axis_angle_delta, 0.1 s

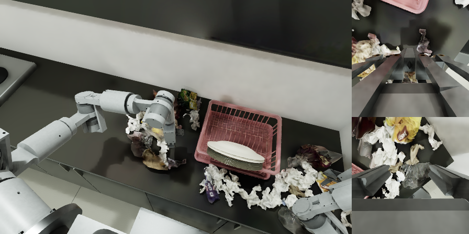R 399 -492 162, 0 -3 -100, -70 -71 2, 74. L 419 148 117, 6 -3 -100, -94 -34 -5, 0. Camera 15 -10 981, 53 18 -83, 33 -94 0

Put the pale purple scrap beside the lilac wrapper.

right position: 0.0 0.0 0.0
left position: -1.1 -0.6 -1.7; rotation: 0.13 0.34 0.93 2.1; gripper: 0.1
